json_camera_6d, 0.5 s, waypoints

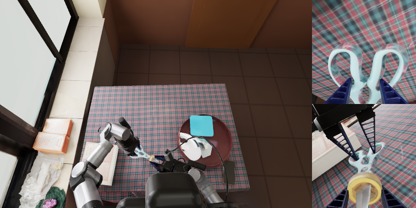R -20 335 1216, -86 -23 46, 51 -50 71, 44. L -116 301 1261, 26 56 78, 44 -79 42, 40. Camera 1324, 1 -47 -88
{"right": {"position": [-0.020, 0.335, 1.216], "rotation": [-0.066, -0.838, -0.542, 0.506, -0.496, 0.705], "gripper": 0.044}, "left": {"position": [-0.116, 0.301, 1.261], "rotation": [-0.860, -0.231, 0.456, 0.438, -0.793, 0.425], "gripper": 0.040}}

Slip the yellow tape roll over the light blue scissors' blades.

{"right": {"position": [-0.025, 0.334, 1.219], "rotation": [-0.069, -0.836, -0.545, 0.503, -0.501, 0.704], "gripper": 0.000}, "left": {"position": [-0.116, 0.301, 1.261], "rotation": [-0.860, -0.230, 0.455, 0.437, -0.792, 0.425], "gripper": 0.000}}
